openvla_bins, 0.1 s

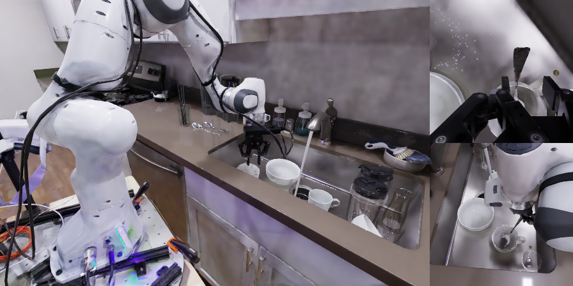R 166 83 892, 4 96 28, -99 7 -8, 43. Camera 467, -2 -89 -46

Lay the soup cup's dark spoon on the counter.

128 129 129 128 128 128 125
